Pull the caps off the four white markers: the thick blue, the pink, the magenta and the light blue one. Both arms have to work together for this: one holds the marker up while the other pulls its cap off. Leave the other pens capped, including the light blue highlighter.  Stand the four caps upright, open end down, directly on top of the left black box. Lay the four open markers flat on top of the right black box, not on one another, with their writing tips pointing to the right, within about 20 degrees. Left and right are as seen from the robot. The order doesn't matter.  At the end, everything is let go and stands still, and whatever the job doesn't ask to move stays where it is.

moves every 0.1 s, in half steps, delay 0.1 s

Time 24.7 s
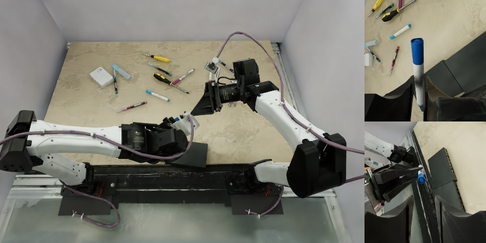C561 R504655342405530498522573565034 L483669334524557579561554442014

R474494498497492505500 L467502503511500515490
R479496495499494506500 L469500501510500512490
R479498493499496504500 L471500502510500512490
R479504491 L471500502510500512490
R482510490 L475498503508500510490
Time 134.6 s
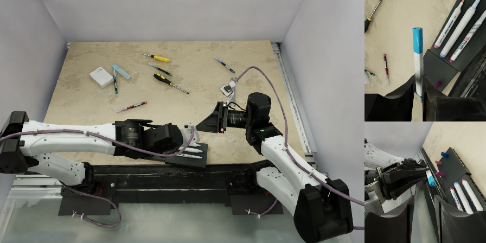C561 R510662332403513518521586547032 L484674327535574557530549418012

L510472500510506490490
L511474505509502488490
L512474503509500488490
L511474505509498488490
L509474504507498487490
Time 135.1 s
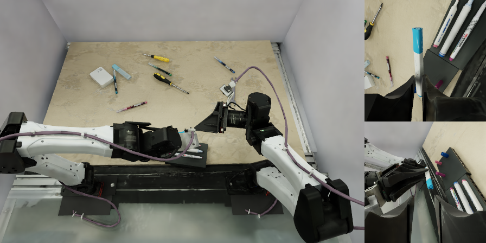C561 R510662332403513518521586547032 L484674327537573558525552418012

L510478502507498487490
L508484502504500491490
L504494501
hold
L498504500
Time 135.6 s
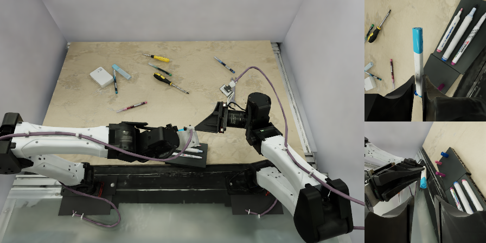C561 R510662332403514518521586547032 L485670327541568560529553420012

hold
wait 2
R482502498
R464506496
R452510496500498500500
R452514504
